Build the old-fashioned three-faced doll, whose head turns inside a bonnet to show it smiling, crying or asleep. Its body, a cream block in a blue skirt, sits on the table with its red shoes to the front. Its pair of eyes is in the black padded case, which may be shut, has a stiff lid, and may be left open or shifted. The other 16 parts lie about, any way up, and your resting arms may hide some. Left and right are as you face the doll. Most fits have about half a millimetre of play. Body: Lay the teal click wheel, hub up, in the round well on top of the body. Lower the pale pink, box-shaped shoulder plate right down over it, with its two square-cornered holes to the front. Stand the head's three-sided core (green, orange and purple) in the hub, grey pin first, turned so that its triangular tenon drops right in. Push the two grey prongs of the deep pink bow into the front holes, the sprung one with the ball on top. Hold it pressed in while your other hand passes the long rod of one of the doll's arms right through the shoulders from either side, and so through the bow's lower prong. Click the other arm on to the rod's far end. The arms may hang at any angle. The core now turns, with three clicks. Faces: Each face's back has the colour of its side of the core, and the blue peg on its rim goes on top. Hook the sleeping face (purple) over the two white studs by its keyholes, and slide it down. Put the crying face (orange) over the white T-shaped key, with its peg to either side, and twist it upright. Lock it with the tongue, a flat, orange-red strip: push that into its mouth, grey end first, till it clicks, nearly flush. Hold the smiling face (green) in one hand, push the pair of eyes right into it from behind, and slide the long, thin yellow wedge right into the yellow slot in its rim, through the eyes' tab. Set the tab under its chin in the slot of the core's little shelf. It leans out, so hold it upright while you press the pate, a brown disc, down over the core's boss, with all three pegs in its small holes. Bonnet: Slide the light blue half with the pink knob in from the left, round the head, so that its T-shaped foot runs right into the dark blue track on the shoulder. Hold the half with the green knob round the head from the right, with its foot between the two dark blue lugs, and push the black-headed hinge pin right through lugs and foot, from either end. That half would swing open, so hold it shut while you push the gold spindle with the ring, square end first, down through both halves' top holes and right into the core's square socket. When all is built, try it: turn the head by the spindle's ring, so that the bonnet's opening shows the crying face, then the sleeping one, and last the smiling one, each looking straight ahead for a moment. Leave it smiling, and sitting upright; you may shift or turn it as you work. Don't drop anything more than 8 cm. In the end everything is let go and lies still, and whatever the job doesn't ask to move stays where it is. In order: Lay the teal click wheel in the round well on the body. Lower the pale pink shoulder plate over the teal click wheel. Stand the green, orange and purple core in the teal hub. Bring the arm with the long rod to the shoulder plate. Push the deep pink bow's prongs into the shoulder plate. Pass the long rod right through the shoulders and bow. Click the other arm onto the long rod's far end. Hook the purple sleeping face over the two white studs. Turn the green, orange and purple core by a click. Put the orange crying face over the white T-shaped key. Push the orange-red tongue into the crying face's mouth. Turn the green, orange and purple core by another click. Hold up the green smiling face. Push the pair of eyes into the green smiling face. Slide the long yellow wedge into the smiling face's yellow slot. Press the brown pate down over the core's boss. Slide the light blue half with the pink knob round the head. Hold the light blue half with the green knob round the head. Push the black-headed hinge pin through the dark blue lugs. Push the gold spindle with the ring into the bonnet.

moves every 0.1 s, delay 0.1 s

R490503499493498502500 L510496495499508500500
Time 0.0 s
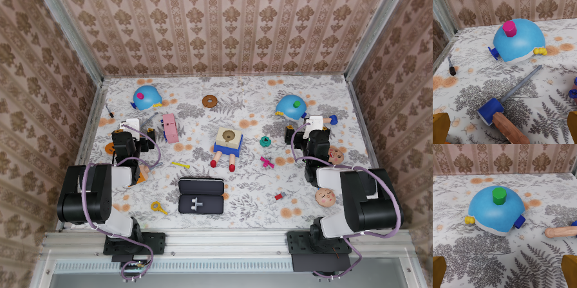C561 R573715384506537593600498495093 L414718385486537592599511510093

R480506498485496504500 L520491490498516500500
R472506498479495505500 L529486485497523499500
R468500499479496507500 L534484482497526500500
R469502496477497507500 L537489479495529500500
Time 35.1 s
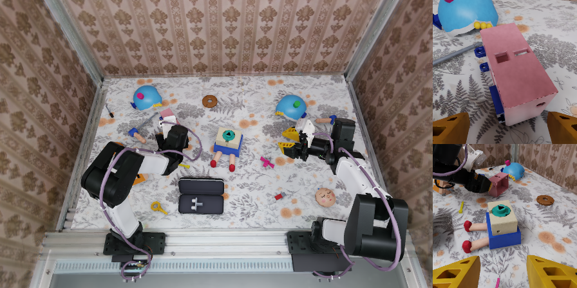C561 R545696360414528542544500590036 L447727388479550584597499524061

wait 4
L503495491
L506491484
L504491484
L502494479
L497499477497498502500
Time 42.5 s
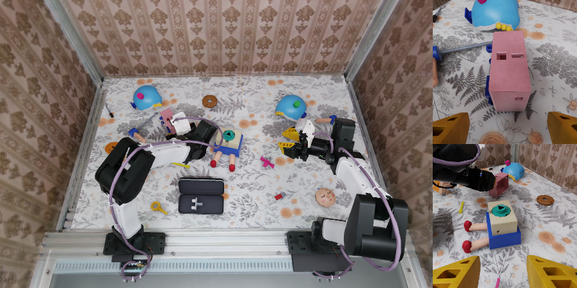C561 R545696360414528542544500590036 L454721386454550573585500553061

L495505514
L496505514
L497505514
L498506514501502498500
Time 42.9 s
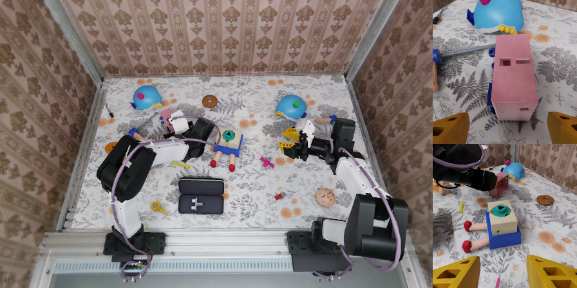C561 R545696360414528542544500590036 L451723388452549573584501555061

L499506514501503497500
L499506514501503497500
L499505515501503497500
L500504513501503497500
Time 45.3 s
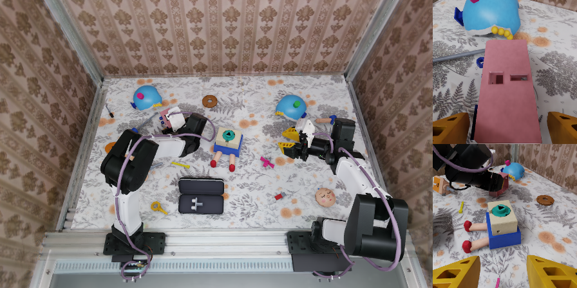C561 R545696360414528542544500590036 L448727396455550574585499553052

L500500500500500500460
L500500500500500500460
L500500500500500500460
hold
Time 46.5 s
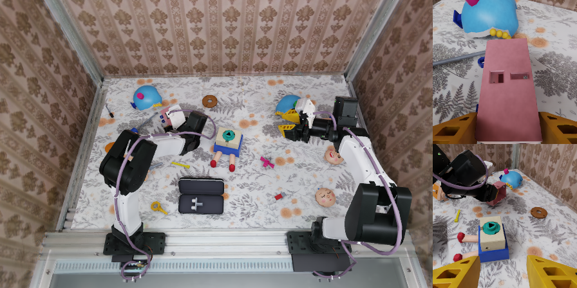C561 R543682371412531537538497592036 L449724396456551574586500551044

R475501519483492491500 L508465497497514500490
R472502520484492491500 L509473497497516501490
R469503520486492491500 L510479496496517501490
R467506521487492490500 L510482494497519502490
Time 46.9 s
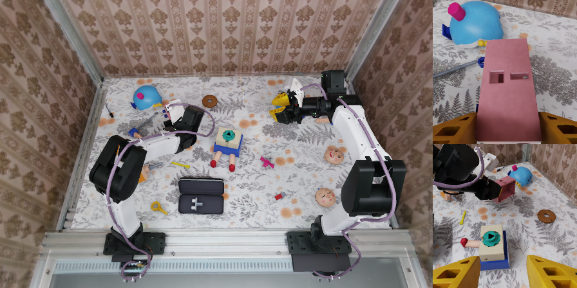C561 R536677378412539527530503595036 L451718396465554577591501541044

R466509521488493489500 L510485493498519502490
R465511520488493489500 L510486493499519502490
R464518517489493490500 L512483496502520501490
R463523515489494491500 L514480497504520500490
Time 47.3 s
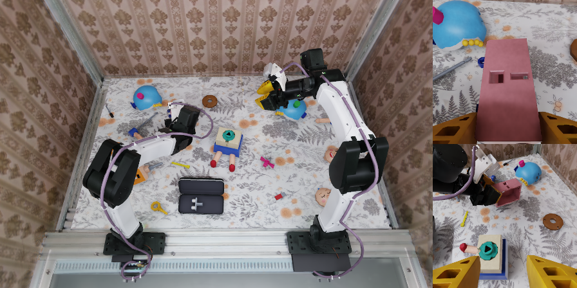C561 R524674388414548516522507597036 L454717395478559578597507522044

R463528512490495491500 L514478498505520499490
R464535507491497493540 L515476499506520499490
R465539503493499495540 L515476500507520499490
R466542502494501497537 L515476499508520500490
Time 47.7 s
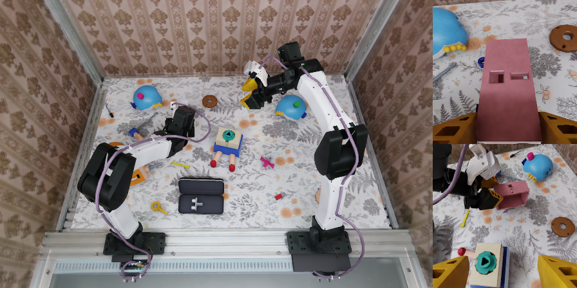C561 R512679391416554507516511598065 L457716394491560580600509504044

R476534506496501498517 L517475498510523500490
R485523509499502499509 L519473498511525501490
R492514510 L521471498514527501490
R495514508 L523469499516528501490
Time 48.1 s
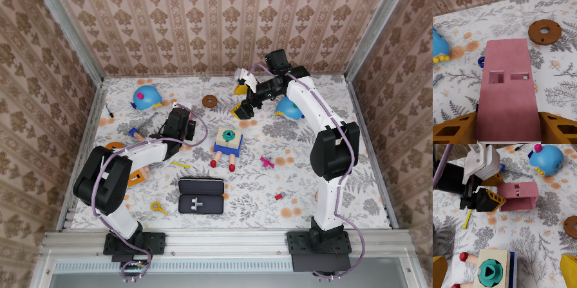C561 R506686390417556505516515598091 L460716393503560580599511488044

R496513506 L523468499517529502490
R496512505 L523467499518529502490
R496512504 L524465499520528502490
R496512502 L524464497522528502490
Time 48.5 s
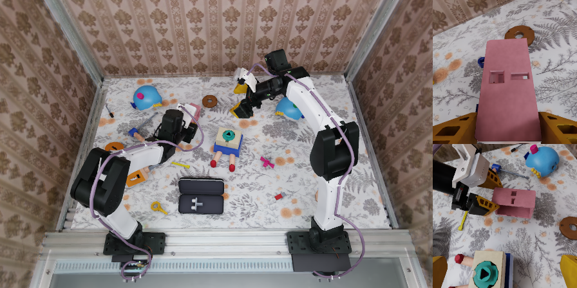C561 R506686392417556507517513598091 L464716393522555581591519463044

R497509500 L524464496523528502490
R498504499 L523463496524528502490
L523463497525527503490
L524465496526527503490
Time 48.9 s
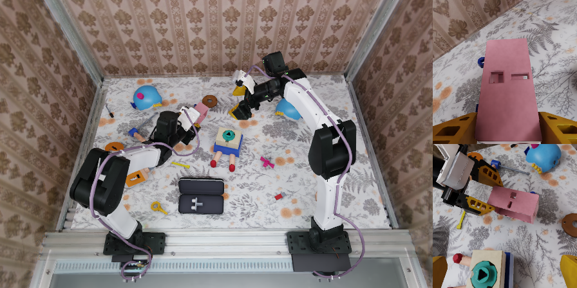C561 R505689392418557506517515597091 L469713393538547580579529445044

L524468494526526504490
L522473493525526504490
L521478493525525505490
L520480492525524505490
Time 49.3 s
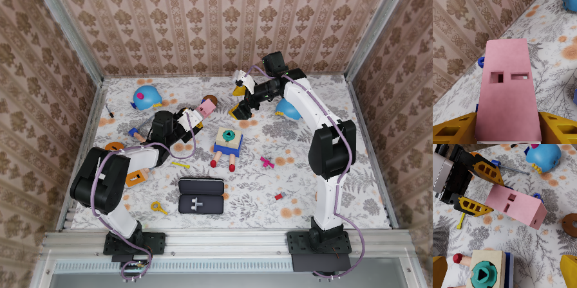C561 R505689392418557506517515597091 L473708393553535577563544436044

L521480490526524505490
L521479489527524505490
L520478489528523504490
L519478489528522504490
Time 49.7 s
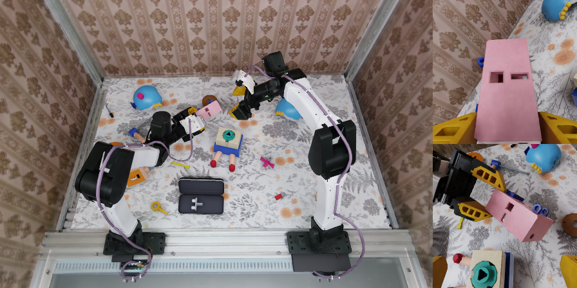C561 R505689392418557506517515597091 L478707393566526571547559435044

L518477488529522504490
L518476488529521504490
L518475488530521504490
L518474489531521504490
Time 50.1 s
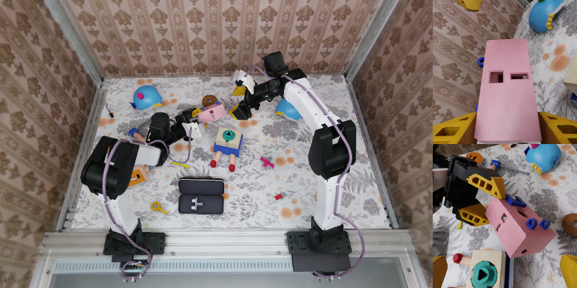C561 R505689392418557506517515597091 L481707392576518563532574441044

L518472491532520504490
L517470492533519503490
L514471492526515501490
L512473492525514501490
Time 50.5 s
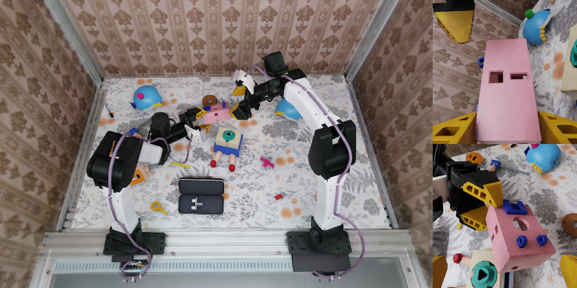C561 R505689392418557506517515597091 L485706391583511554520586452044

L512475492525514502490
L511477493523513501490
L511480492523513502490
L511480491524513502490
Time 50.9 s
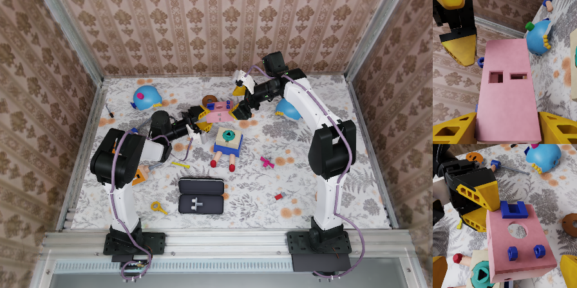C561 R505689392418557506517515597091 L488703390589504545512594468044

L509481492522512501490
L507483493517509500490
L504485493512506500490
L503486494508505499490
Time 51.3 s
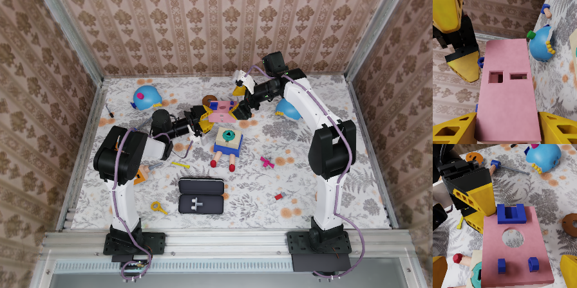C561 R505689392418557506517515597091 L490701389592501539507598480044

L502486495507504499490
L502486495506504498490
L502487496505503499490
L501490498504502499490
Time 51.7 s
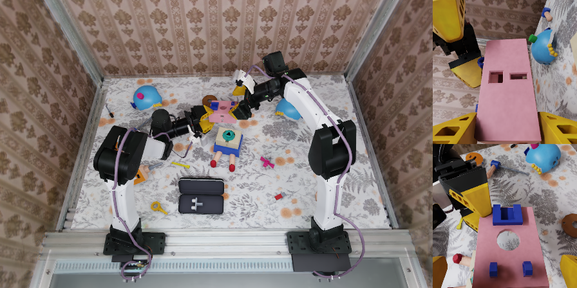C561 R505689392418556506517515597091 L491700388593499536507599484044

L500493499
L500494499
L500496500
L500497500
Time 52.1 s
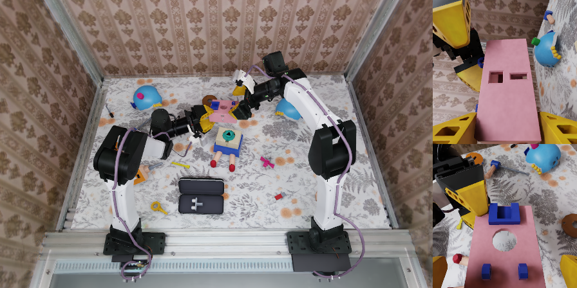C561 R505689392418556506517515597091 L491699388594498534507599487044

L500497500
L500497500
L500497500
L500497500
L500497500
L500498500
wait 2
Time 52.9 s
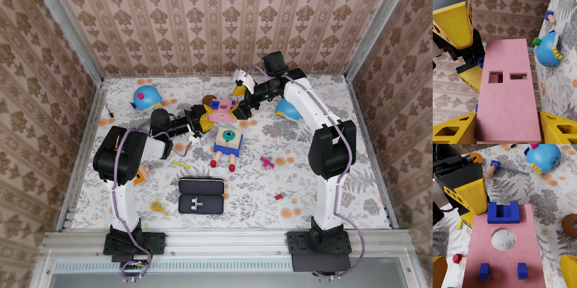C561 R505689392418556506517515597091 L491698388594497534507599487044

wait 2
R493506500
R485512500
R486513501
R486516503500500499500
R489520505
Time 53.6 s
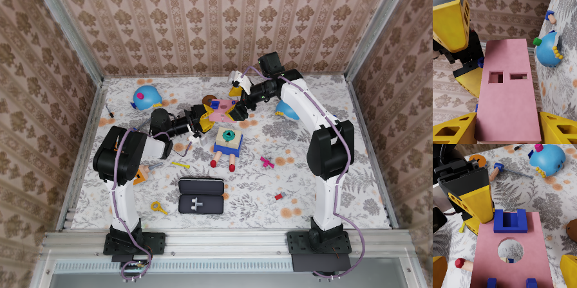C561 R501689391417556505515514598091 L491698388594497534507599487044

R489523507
R488525508499502498500
R491525507498502498500
R493525507498502498500
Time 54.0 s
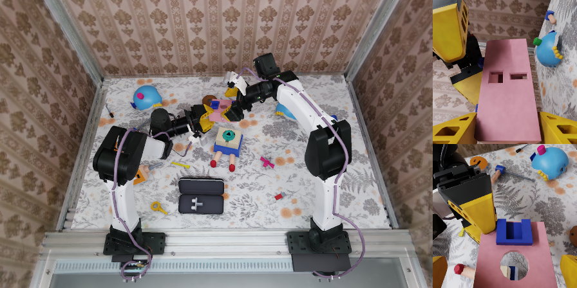C561 R498690391417555504515514598091 L491698388594497534507599487044

R494524508499503498500
R493524507499502498500
R492524507499502498500
R492524507499502498500
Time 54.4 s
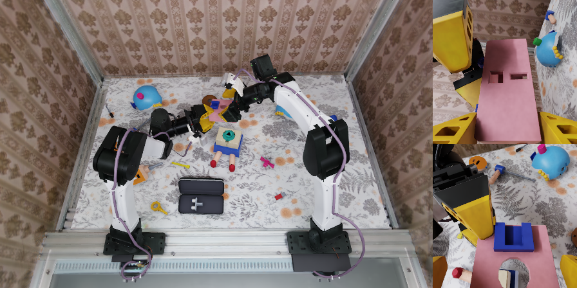C561 R496691391417555504515515598091 L491698388594497534507599487044

R492524507499502498500
R495522507499502498500
R497521506499502498500
R499520506499502498500
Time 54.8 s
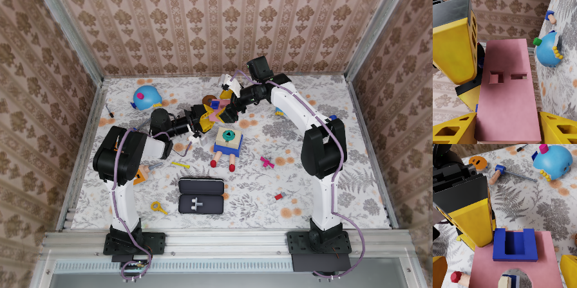C561 R494693391417555504515515598091 L491698388594497534507599487044

R499519506500502498500
R499519506499502498500
R499519506499502498500
R500517505
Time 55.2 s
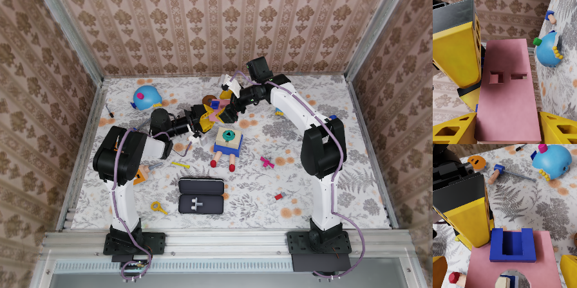C561 R494694392417556504515515598091 L491698388594497534507599487044

R500511503
R500504501
hold
R499498500
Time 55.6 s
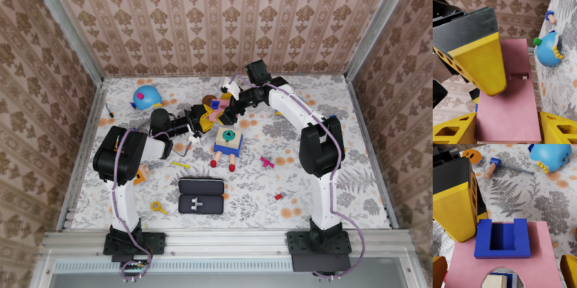C561 R494698393418557505517516597091 L491698388594497534507599487044

R500497499
R500498499
R500498499
R500498499
R500498499
R500498499
R500498499
R500498499
R500498499500500500460
R500498500500500500460
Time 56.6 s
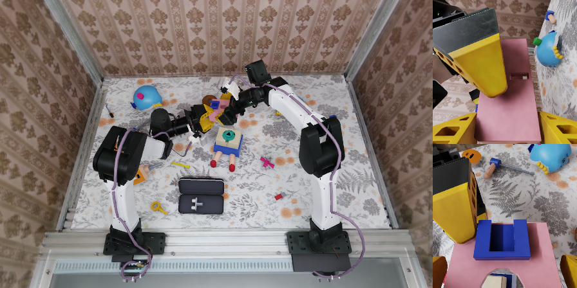C561 R493698393418557505517515597082 L491698388594497534507599487044

R501498500500500500460
R501498500500500500460
R500498499500500500460
R500498500500500500460
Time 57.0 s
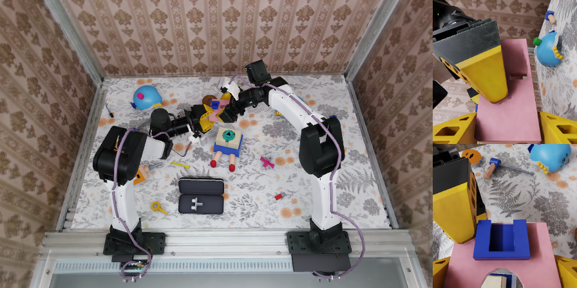C561 R493698393418557505517515597070 L491698388594497534507599487044

R500498499
R500498500
R500498499
R500498500
R501498500
R500498499
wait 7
L500500500500499500514
L499500500500499500513
L499500500499499500512
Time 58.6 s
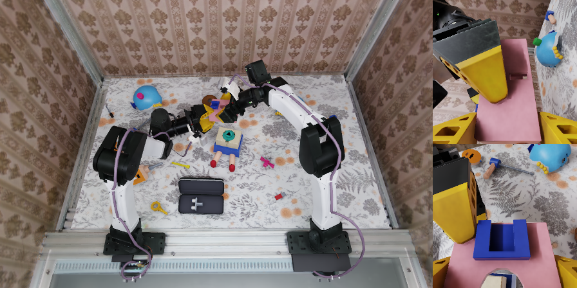C561 R494699392418557505517516597070 L491698388594497534507599487050

R500497501
R499496503 L493502498
R499496503 L487503495
R500496503 L477503491
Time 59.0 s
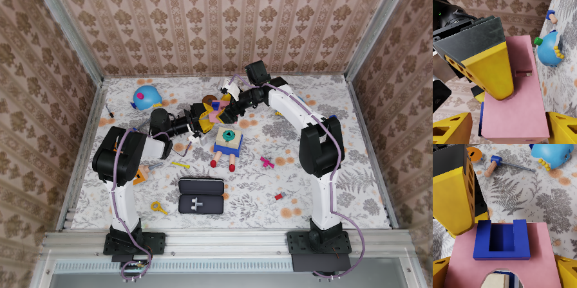C561 R494699392419558504517517597070 L490697387594497535507599487056

R499496503 L469503488
R503502490507502503490 L470501485498502499500
R507509477511505504490 L475498482496504499500
R509511471512505505490 L484496482496505498500
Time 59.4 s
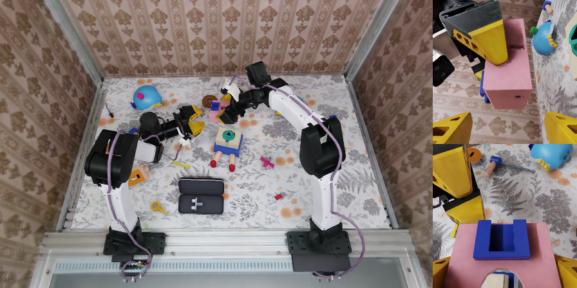C561 R495701390418558505518517597070 L480699386592499540507599485056

R505504478517506507490 L490496482489505497500
R502501487520506508490 L492499482481503495500
R502506495517505507490 L493502481474502495500
R499508503513504505490 L492504481470501494500
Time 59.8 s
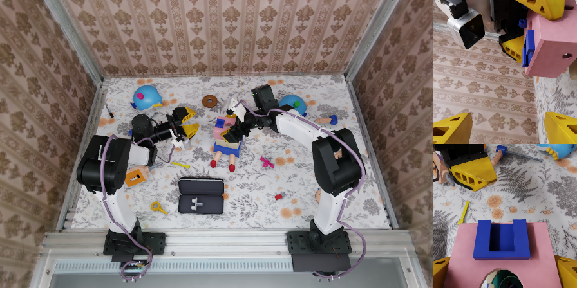C561 R498707378417555513522510597070 L476696382591499540510597478056

R498501510511503504490 L492508482467501494500
R498499508508502503490 L491511482465500494500
R499500505506501502490 L491513483464499493500
R500502502504501501490 L491512482464499493500
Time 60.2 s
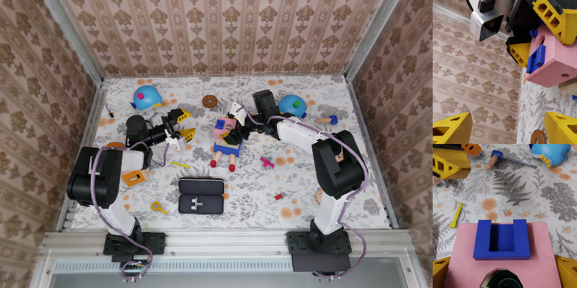C561 R498708379416551518523504597070 L473694378590504542516589457056

R501503501503501501490 L491513482464499493500
R501504500 L491513483464498493500
R501503500 L492513482464498492500
L492513482464498492500
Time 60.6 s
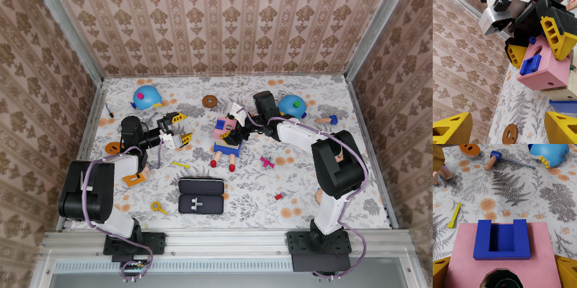C561 R498709379416551519524502597070 L470693374589509544524574437056

R500497502 L491513482464497492500
R500498501 L491513482464497492500
L491513481464496491500
L492514480464496491500
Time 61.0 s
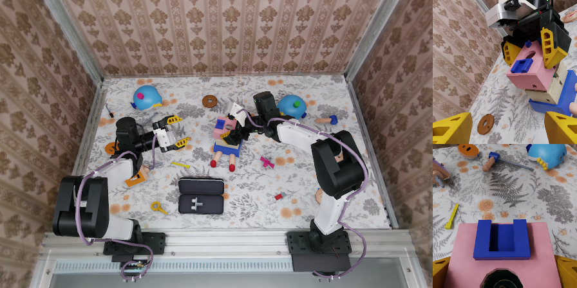C561 R498709380416550521524501597070 L466693370588515546532554422056

L495514484471498493500
L496513486473498493500
L496512487474498494500
L495510487475498494500
